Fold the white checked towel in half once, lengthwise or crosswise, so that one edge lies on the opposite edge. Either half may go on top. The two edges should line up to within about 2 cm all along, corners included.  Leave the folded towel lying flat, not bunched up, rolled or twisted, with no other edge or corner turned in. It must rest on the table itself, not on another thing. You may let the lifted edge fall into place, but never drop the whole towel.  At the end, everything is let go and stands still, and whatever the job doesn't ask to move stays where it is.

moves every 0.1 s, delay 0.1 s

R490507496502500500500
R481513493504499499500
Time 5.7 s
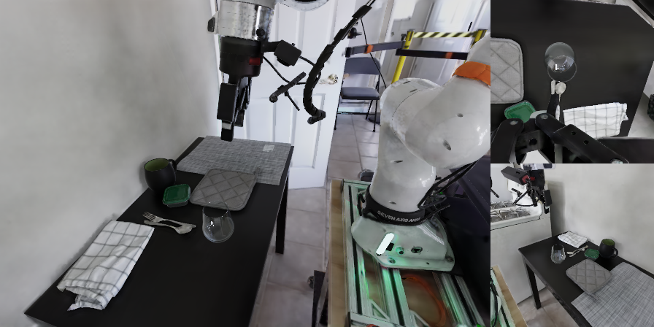C533 R492555357483598490480486403084e621474348

R469521489506499499500
R461526486507499499500
R456527486507500498500
R453527487507500498500
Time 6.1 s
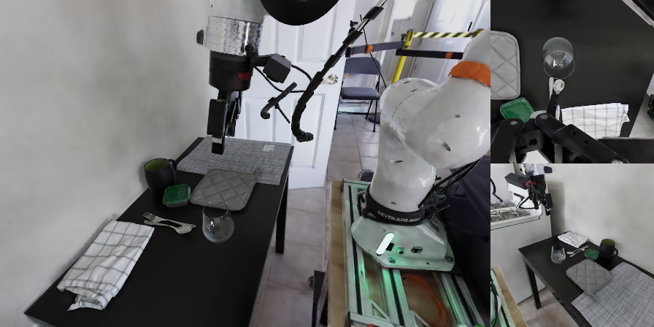C533 R485562353483598495481492402084e613471348

R451526487508499498500
R451526488508499498500
R450526488508499498500
R450526488508500498500
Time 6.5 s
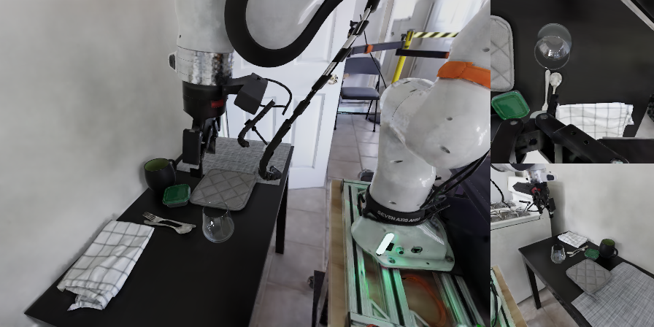C533 R475569349485599501483498401084e600467348

R449526489508500498500
R449526488507500499500
R448526488507500499500
R448526488507500499500
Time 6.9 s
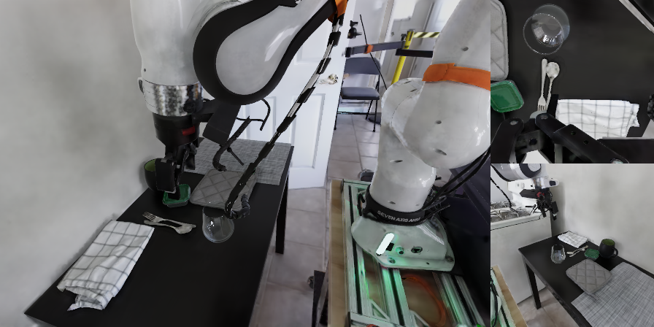C533 R464577345487599509484507401084e583466349

R448527487507500499500
R448527486506500499500
R448528486506500500500
R448528486506500500500
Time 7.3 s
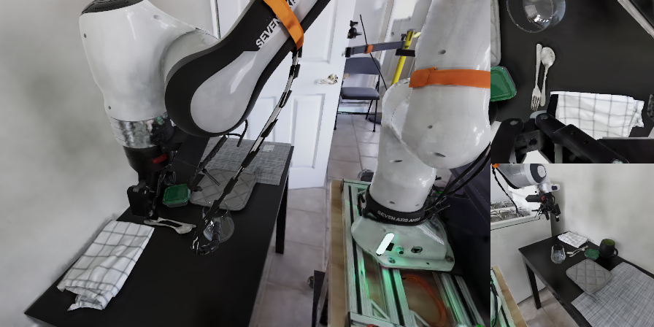C533 R452584341488598516486514402084e566467351

R449528486506500499500
R450528484506500499500
R452529484506500498500
R453530485506501498500
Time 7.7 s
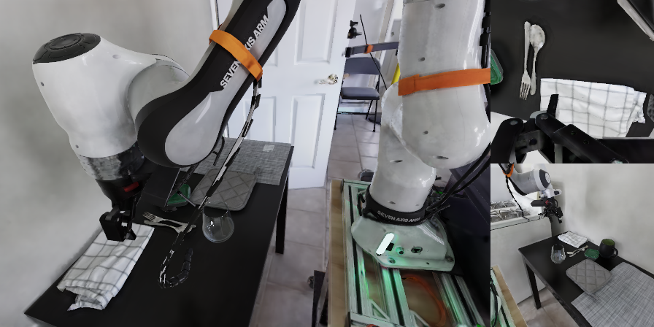C533 R440593337488597521488519403084e550473354

R454531487506501498500
R454532489506501499500
R454533489506501499500
R455533490507501499500
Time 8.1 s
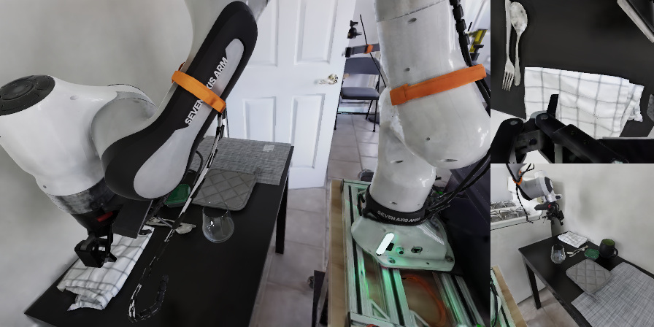C533 R428603332489596525489524403084e534482353

R457532490506501499500
R460529491506501500500
R464524493506501500500
R468519496505501500500
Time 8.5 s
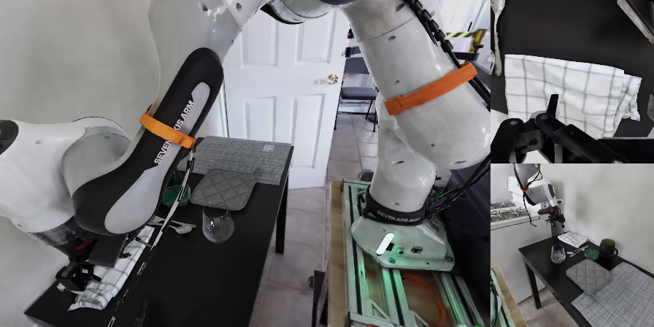C533 R420612329490596528490527404084e524491351

R473514497505501500500
R477510499505501501500
R480507500504501501500
R483505500504501501500
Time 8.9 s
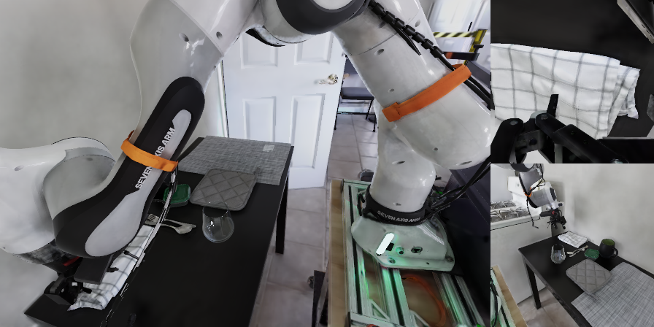C533 R414617327490595529490528405084e518498349

R485504501504501501500
R486504501504501501500
R486504501504501500500
R488503501504501500500
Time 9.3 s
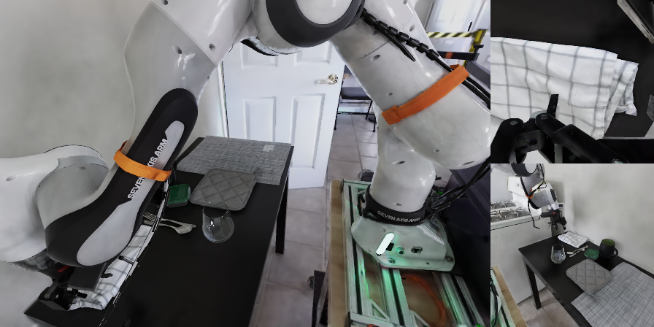C533 R411619326490595530490529405084e516501348

R489501502504501501500
R491500503504501501500
R493498504504501501500
R494497504504501501500
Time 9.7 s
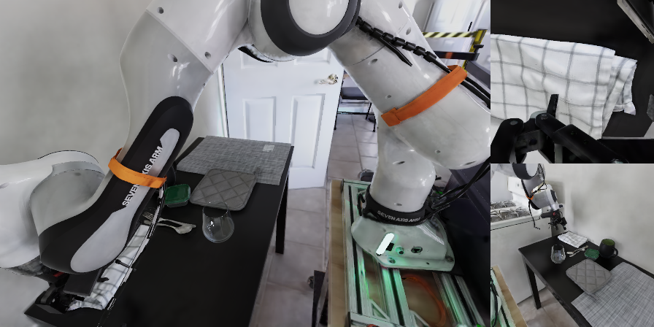C533 R410621325491595530490529405084e515503347

R495497504503501501500
R495497504503501501500
R496497503
R497499502
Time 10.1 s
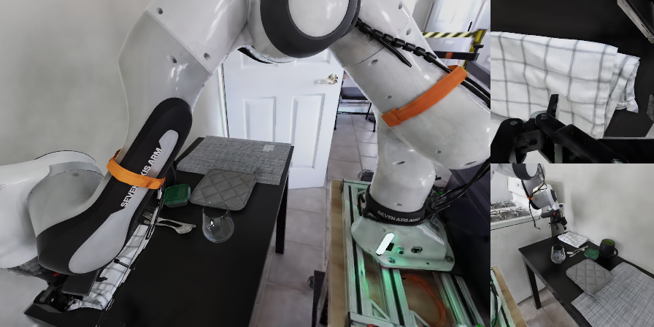C533 R409620326490594532489531406084e515504347

hold
hold
hold
hold
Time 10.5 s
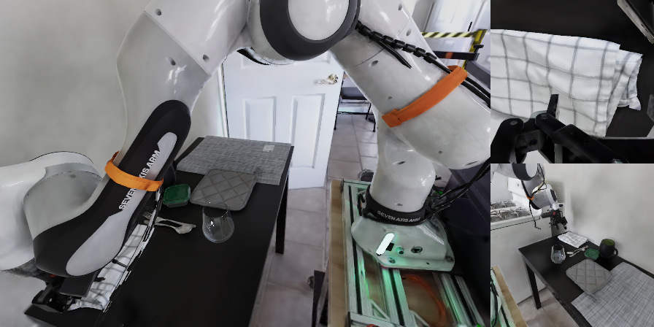C533 R408620326490594533489532406084e515504346

hold
hold
R495505499503499500476
R489511499506499500476
R484517498508500501460
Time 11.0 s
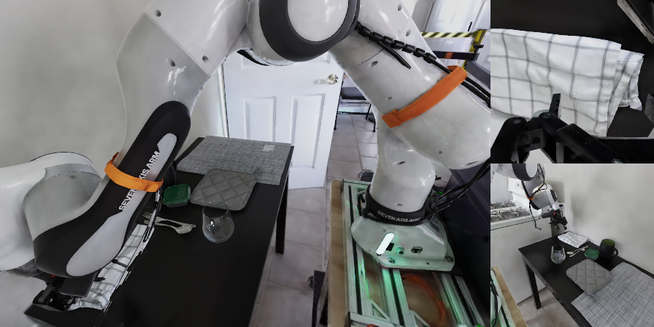C533 R408620327490593535489534407072e514506345

R480521496509500501462
R480524496508500501460
R481524497506500501466
R485518498504500501475
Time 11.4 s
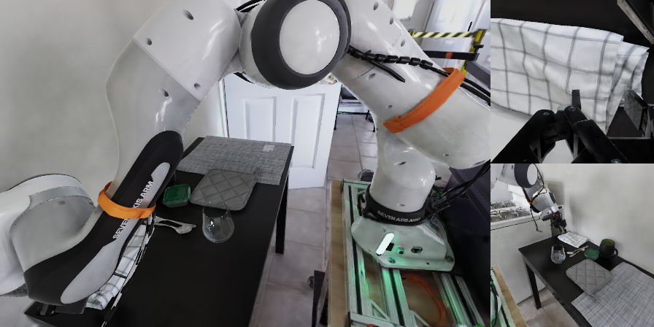C533 R404626326489590543489542410037e511513341

R489516500502500501483
R493513501501500500492
R496512501
R497509501
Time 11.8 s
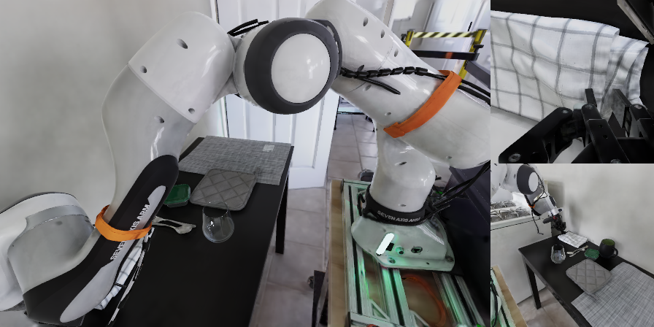C533 R402630326489589545489544411020e509518339

R498509500
R498509500
R498510500
R499511500
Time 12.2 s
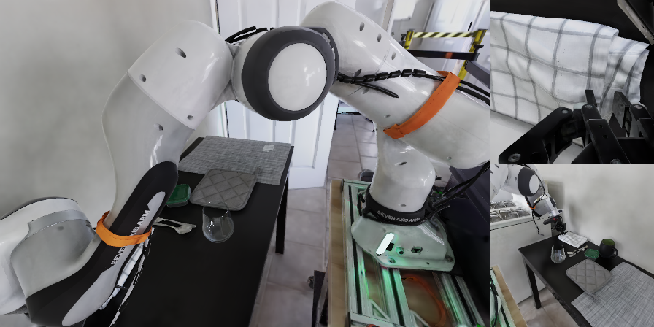C533 R401633326489589545489544411020e508520338

R499510500
R499510500
R499510500
R500509500
R500509500
R500509500
R500509500
R500508500
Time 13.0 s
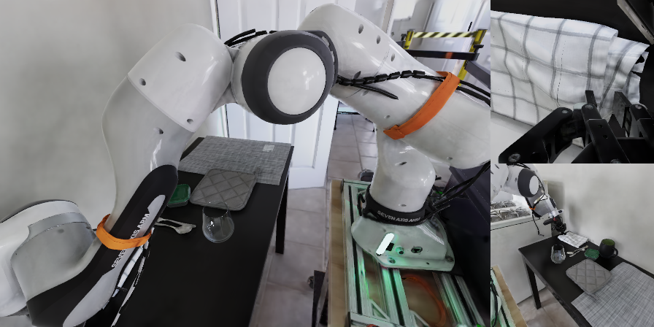C533 R401633326489588545489544411020e508521338

R500507500
R500506500
R500506501
R500505501
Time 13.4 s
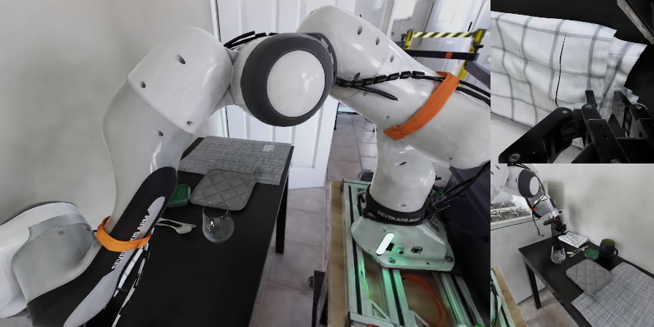C533 R401634326489588545489544411020e508522338

R500505501
R500504501
R500504501
R500504500
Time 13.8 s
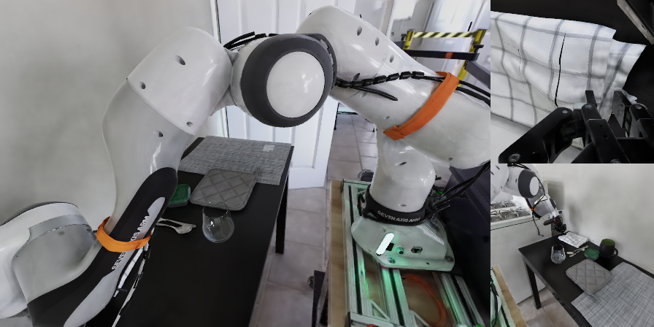C533 R401634326489588545489544411020e508522338

R500504500
R500504500
R501504500
R501504500
R501504500
R501504500
R501504500499500500480
R501504500499500500480
R501505499499500500483
R503506497498500500490
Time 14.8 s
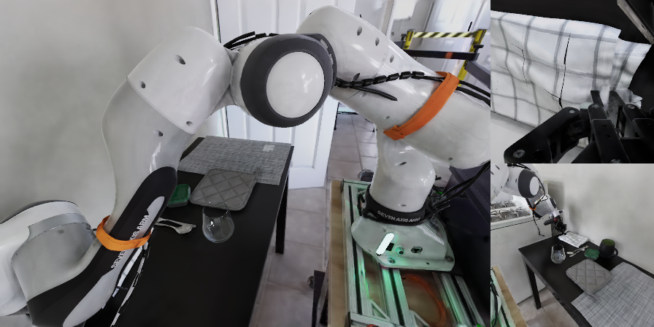C533 R400634327489588546489545411010e508522338

R503506497498500500491
R503506497498500500491
R503506497
R503506497
R503506497
R503506497
R503506497
R503506497
R503506497
R503506497
R503506497
R503506497
R503506497
R503506497
R503506497
R503506497
R503506497
R503506497
R503506497
R503499499493499501491
R503492502488499501491
R504485504482499502491
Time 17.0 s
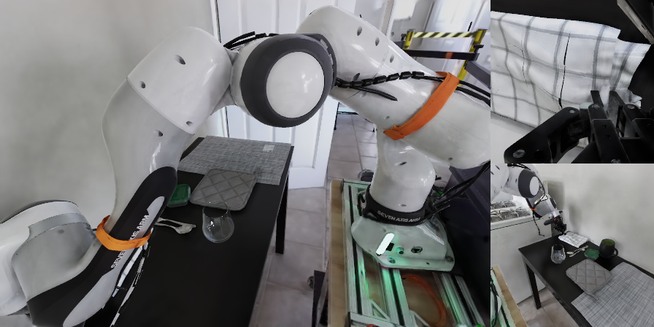C533 R399634327487589545488543411009e508521340

R508478507477500501491
R512470508475499501491
R515463508476498500491
R517457507476498501491
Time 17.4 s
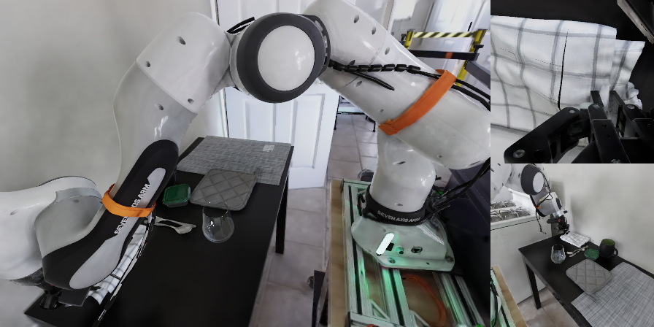C533 R397632330485595528486526405009e509516348

R519453504476497501491
R519454502478497502491
R520456502480497502491
R519465499487497501491
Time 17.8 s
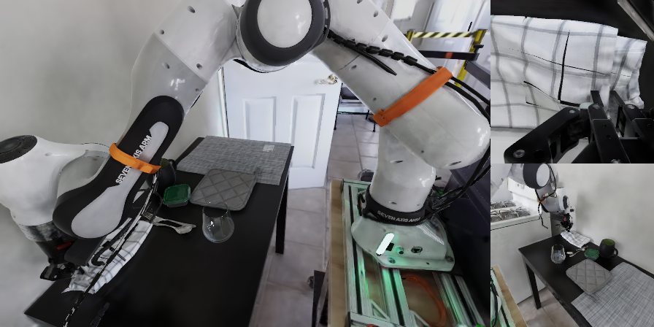C533 R398624333483598506485504401009e512509359

R518473495492497501491
R515480492496497500491
R514482490497497500491
R512483491498497500491
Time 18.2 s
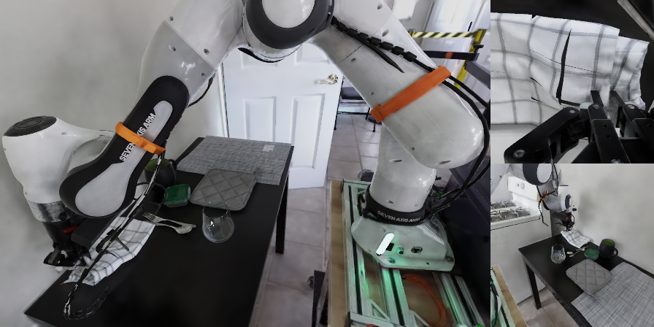C533 R400621334483599499485496401009e514505364

R510482493498497501491
R509483496
R508486499
R506492501
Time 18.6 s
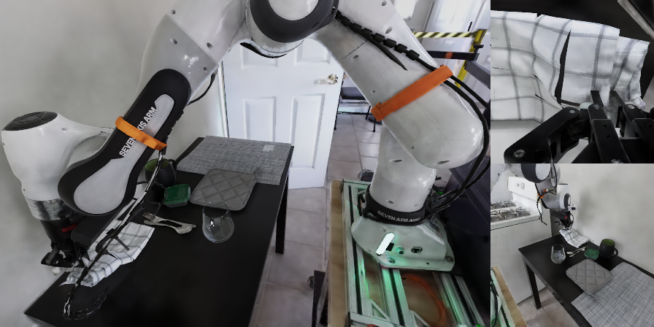C533 R401618332483598497487494401009e516503364

R504497501
hold
R499503499
R497503499
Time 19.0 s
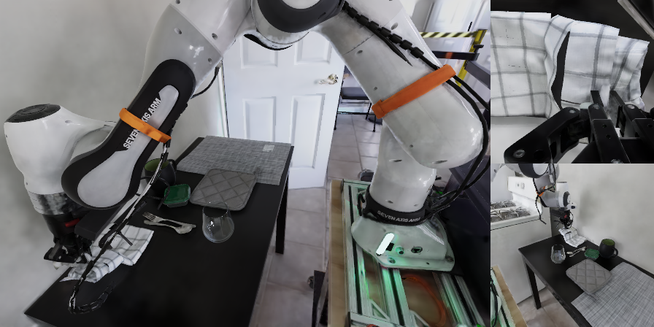C533 R403616333483598497488495401009e518500364

R496502499
R496502499
R496502499
R496502499
R496502499
R496502499
R495508495505500499491
R495514491511500499491
R495520488517500498491
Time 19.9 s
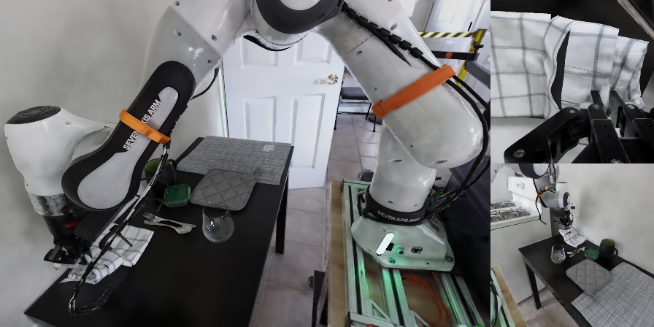C533 R403617332483598497488495401009e517501363

R495523487521501497491
R495523489523502497491
R493521492523502498491
R492518498522502499491
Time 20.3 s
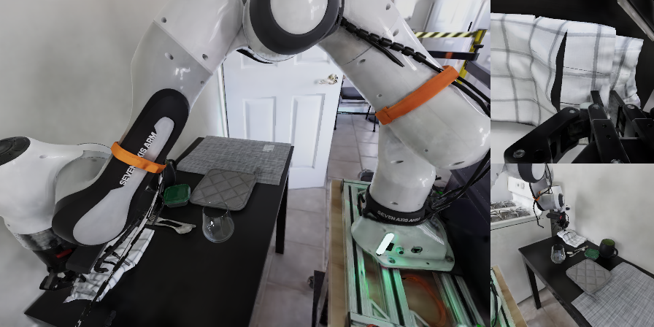C533 R403624326485598512490510401009e513506354

R491515502520502499491
R492509506515502500491
R492507507514502500491
R493505508514502501491
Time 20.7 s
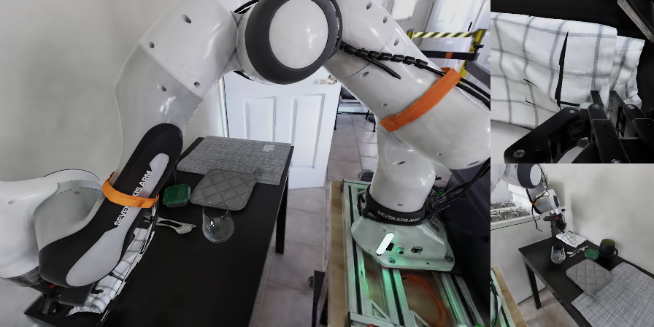C533 R403629323487596526491524403009e511512346

R493504508514502501491
R494505506514502501491
R494505505514502501491
R495505504514502501491
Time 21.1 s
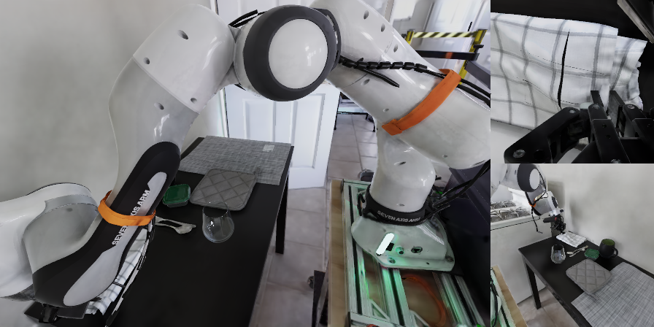C533 R402632323488593534491533406009e509516342

R495504505512502501491
R495502505510502501491
R495500507507502501491
R496499508506502501491
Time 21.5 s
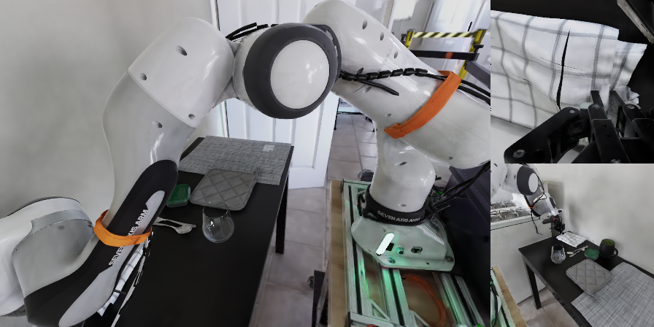C533 R402633322489591540491539408009e509519338

R497499508506502501491
R498499508505502501491
R498499506505502501491
R499499505503501501491
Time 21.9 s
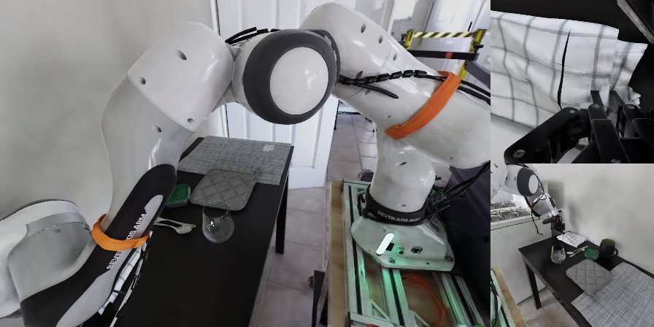C533 R401633323489590542490541410009e508521337

R499499503
R500499502
hold
hold
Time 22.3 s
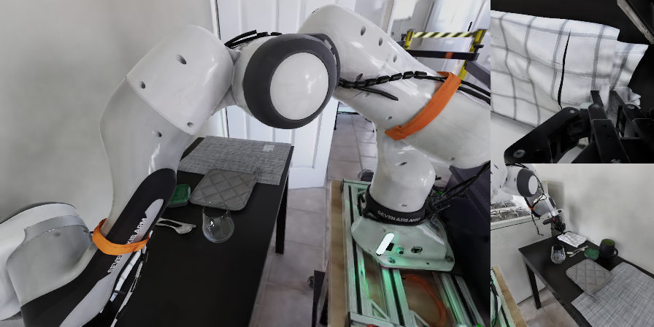C533 R401633324488589545489544411009e508521336

hold
hold
R501499499500500500514
R501499499500500500511
R501499499500500500510
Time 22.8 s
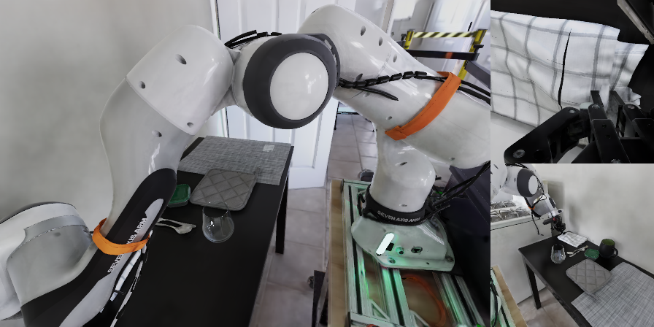C533 R401633324488589545489544411013e508521336

hold
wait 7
R501493500
R501486500
R501481500
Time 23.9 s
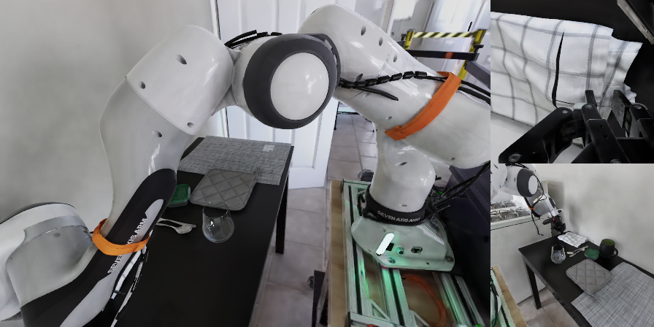C533 R401633324488589545489544411020e509521336

R501477500
R502482499
R503489499
R505495499
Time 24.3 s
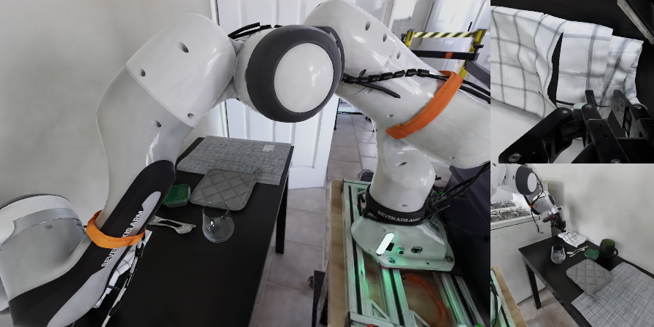C533 R399627324487588546488544411020e509519336

R505499499
R505500499
R505499499
R505499499
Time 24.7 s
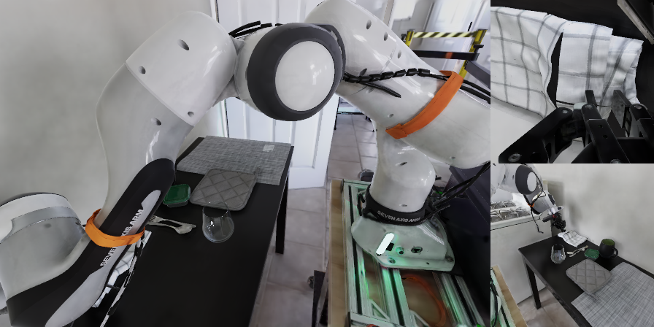C533 R400627324488588546488544411020e509519336

R504499500
R503499500
R502499500
hold
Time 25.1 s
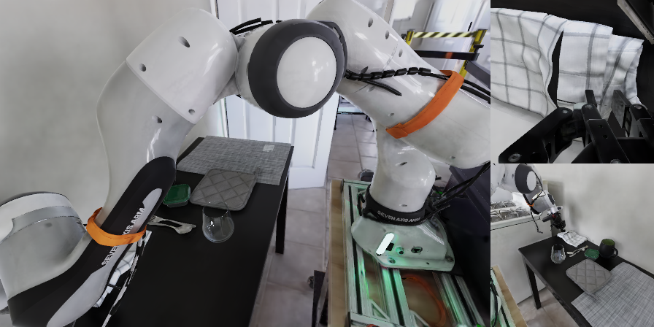C533 R401627324488588546489545411020e510518336

hold
hold
hold
R499502499
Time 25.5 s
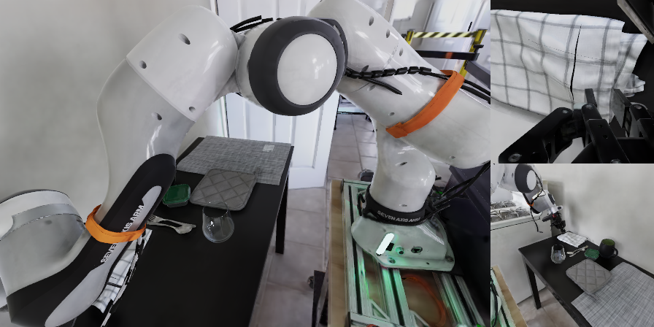C533 R401627324489589545489544411020e510517337

R499501499
R499501499
R499501499
hold
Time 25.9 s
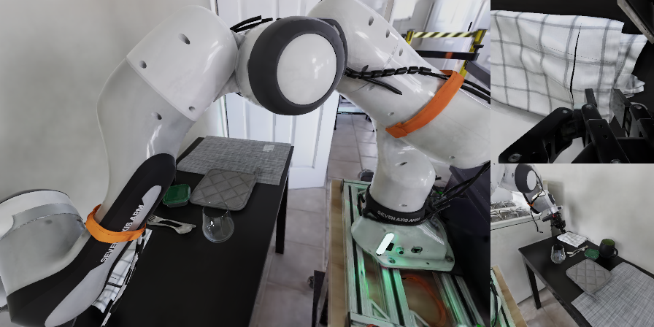C533 R401627324489589545489544411020e510517337

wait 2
R499507500500499500500
R500512501500497500500
R500512501
R498515501
R496515501
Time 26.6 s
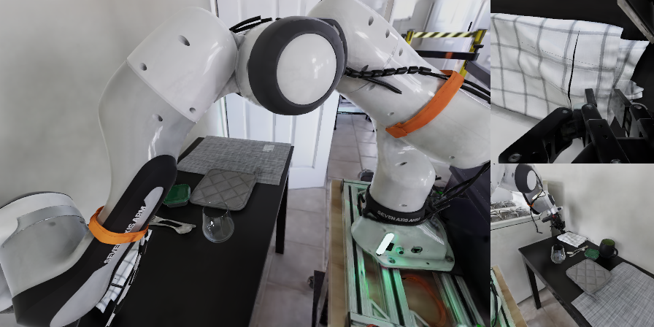C533 R403629324489589545491544411020e510518337

R494515501
R494513501
R493512501
R492512501
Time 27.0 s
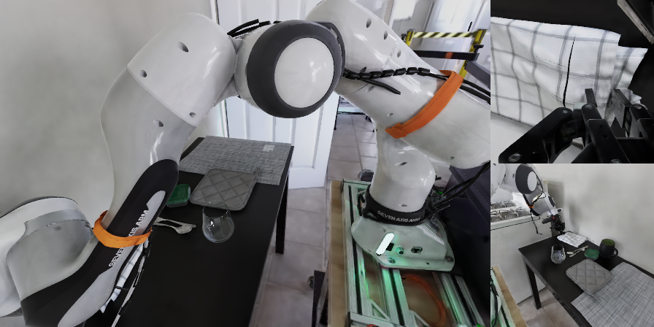C533 R403632324490589544491543410020e509518337

R492513501
R491513502501499503500
R491510502501499503500
R490508502501499503500
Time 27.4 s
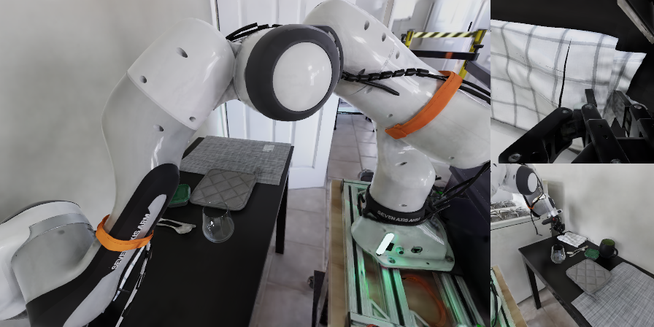C533 R404634324490589544492543410020e509519337

R491506502501499503500
R491506502501499503500
R491506502501499503500
R491506502501499503500
R492506502501500503500
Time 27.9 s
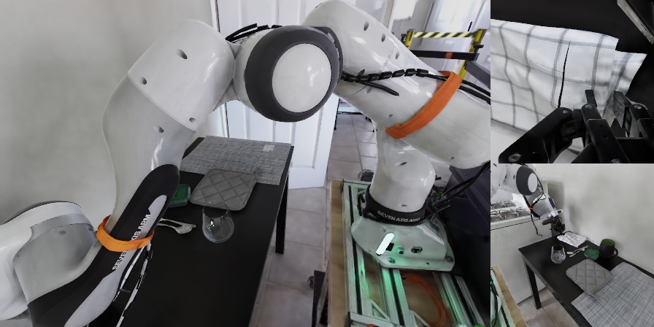C533 R403634324489589543492543410020e509520337

R493506501
R495505500
R497505500
R498505499
